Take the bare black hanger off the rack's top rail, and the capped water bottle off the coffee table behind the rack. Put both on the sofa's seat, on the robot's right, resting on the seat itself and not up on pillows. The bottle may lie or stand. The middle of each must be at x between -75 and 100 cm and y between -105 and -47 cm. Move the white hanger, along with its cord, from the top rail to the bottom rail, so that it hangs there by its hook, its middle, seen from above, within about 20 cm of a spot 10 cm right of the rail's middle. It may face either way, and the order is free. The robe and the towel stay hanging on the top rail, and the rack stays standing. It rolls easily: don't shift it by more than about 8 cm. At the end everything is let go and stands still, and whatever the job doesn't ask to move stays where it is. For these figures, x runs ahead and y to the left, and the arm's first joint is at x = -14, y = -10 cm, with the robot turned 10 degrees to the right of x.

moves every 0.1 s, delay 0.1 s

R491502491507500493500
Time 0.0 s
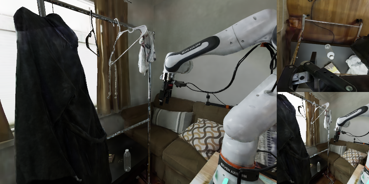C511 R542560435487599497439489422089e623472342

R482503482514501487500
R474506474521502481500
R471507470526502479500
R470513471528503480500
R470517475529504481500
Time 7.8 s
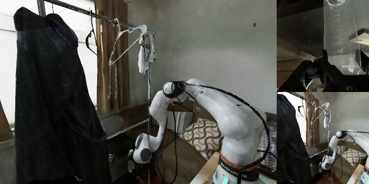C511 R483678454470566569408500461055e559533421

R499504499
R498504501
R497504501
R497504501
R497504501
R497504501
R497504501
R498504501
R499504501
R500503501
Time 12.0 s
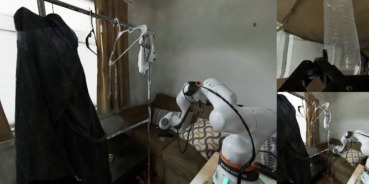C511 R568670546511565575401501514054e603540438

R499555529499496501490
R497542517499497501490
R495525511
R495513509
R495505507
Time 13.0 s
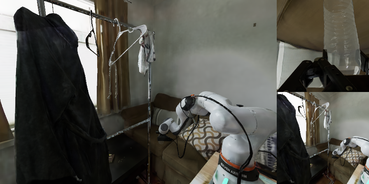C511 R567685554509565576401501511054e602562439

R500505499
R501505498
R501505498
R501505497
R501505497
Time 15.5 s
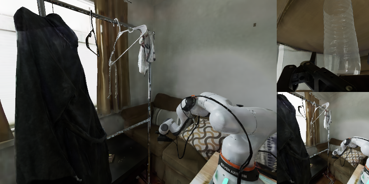C511 R567686553508566575401500511089e602563438

hold
hold
hold
R497485483
R496470466
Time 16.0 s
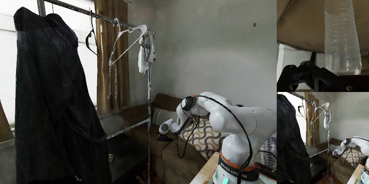C511 R567685553508565575401500511089e602558439

R496452451498499498500
R499439441496498496500
R505427436493496491500
R511423429490494487500
R517422424486494482500
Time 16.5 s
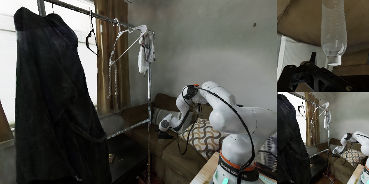C511 R565666539508566574400504508089e602534436

R519419425484492479500
R517413432484491477500
R513409437484490477500
R509408439485489479500
R505409440485488480500
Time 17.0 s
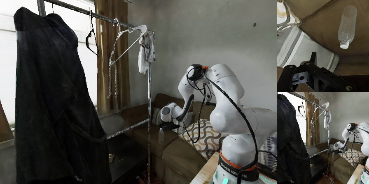C511 R573638516522575562405530497089e601500420

R502410441486488483500
R499411443487487485500
R494410445489487487500
R491409446490487489500
R488409446492487492500
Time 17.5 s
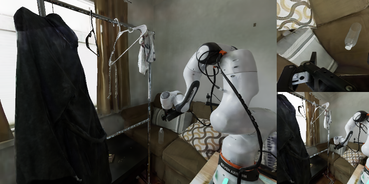C511 R575608495530580552413545482089e600478390

R487408447493487494500
R484407448495487496500
R481406449497487498500
R475406449499487501500
R472407449500487504500
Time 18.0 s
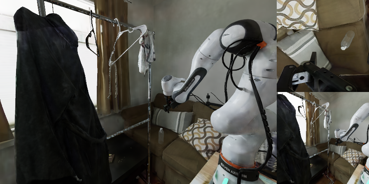C511 R572579475530583548416547471089e603471354

R469407449500487507500
R467408450501487509500
R465408450501487510500
R463409451501486511500
R462408451501486511500
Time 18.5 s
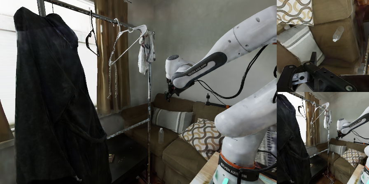C511 R565550455518585550414539466089e618478325

R461406452501486512500
R460404452501486512500
R459403452501486511500e523518484
R458403451501486511500e515513489
R458403451501487511500
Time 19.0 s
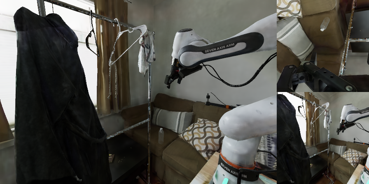C511 R558522436502586552412526460089e633488313

R457403450501487510500
R455403449502486509500
R454403448502486509500
R454402447501486509500
R454402446501486509500
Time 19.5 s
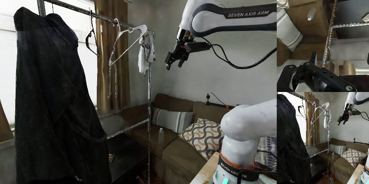C511 R549493418487584553412515454089e637492310

R453402446501486510500
R451403446501486510500
R449404446500487510500
R443404450500486509495
R437404455501485509495
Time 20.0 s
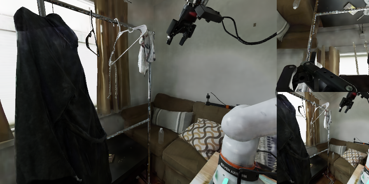C511 R542464399471579554415505447088e635489313

R421412475502483508481
R407421492503481507485
R401438516502482505480
R397450534502483504491
R402463548501487503494
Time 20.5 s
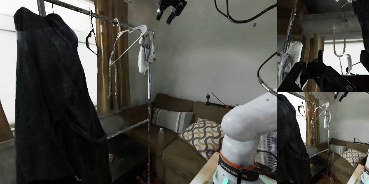C511 R520443395459575552422501437062e624479324

R409470555501489502500
R432474541502491502500
R453475524502492502500
R470475508503492503500
R479474498504493503500
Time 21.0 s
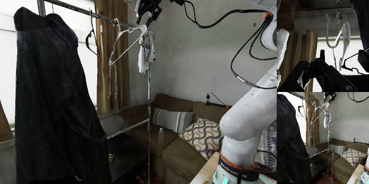C511 R502441410457576549424499435063e611472338

R483477495504493503500
R483480496503493502500
R485483500503494502500
R488485502503495502500
R493486503502496502500
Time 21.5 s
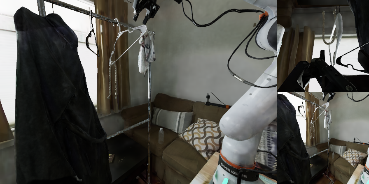C511 R498438409454574549427500432063e609471340

R497490500501497501500
R500493497
R501498496
R502501496
R502503497
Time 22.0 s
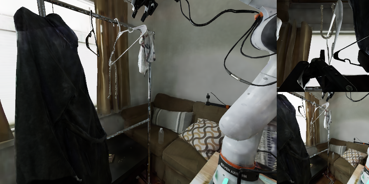C511 R497434410452573549429500430063e607471342

R502504497
R502504498
R502503498
R502502499
R502502499
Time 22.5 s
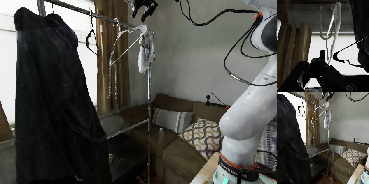C511 R497435409452573548429500430063e607471342

R502501500
hold
hold
hold
hold
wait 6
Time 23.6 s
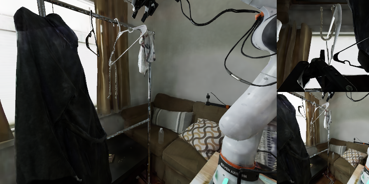C511 R498435409453574548429500430063e607471343

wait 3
R487501513
R476503526
R465505538500500501493
R457507545501500501493
R457511543501500500483
R461515538502500501489
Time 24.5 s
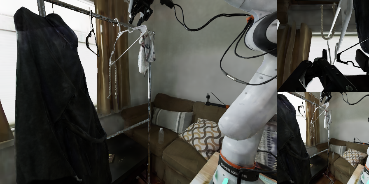C511 R490440420453574548429500430054e603470347

R469512527502500501487
R478509518
R486504510502501501460
R490501505502501500460
R490486506505501503462
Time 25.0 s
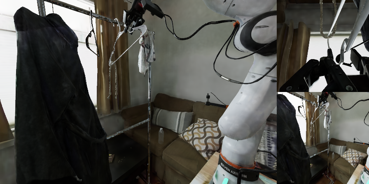C511 R483445427452574546429499429028e600470352

R487472508507501505473
R489463506508501507483
R491457503507502507493
R500465494504502505494
R507474487502502503494
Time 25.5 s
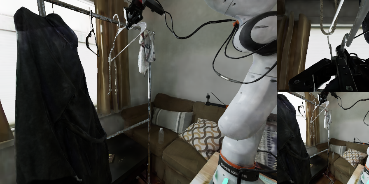C511 R482436426448568552430500429006e600470352

R515484480499502501494
R521490475
R524493471497502499494
R527495470497501499494
R527497470497501499494
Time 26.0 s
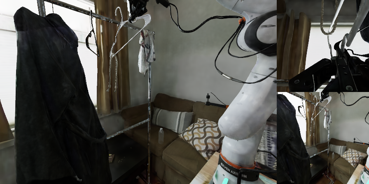C511 R489432418449569551429500429006e602470349

R527498471497501499494
R519500479
R511501488
R504503495
R500503499
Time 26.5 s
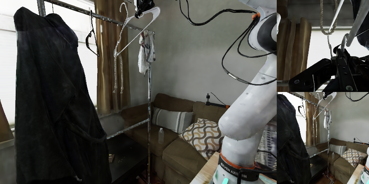C511 R496431411450570551428499430006e606471343

R498503500
hold
R498499499
R498498499
R499498500
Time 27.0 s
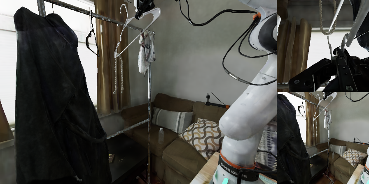C511 R496432411450571550429499430006e606471343

R499498500
R499498501
R499498501
R499498501
R499498501
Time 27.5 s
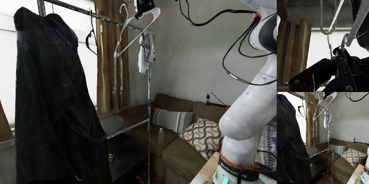C511 R496432411450571550429499430006e606471343

R499498501
R499498501
hold
hold
hold
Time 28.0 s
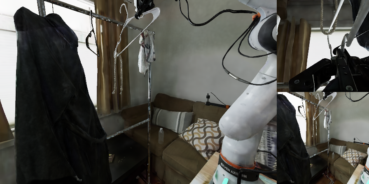C511 R496431411450571550429498430006e606471344

hold
hold
hold
hold
hold
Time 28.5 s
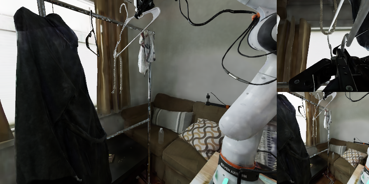C511 R496431411450571550429498430006e606470344

hold
hold
hold
hold
hold
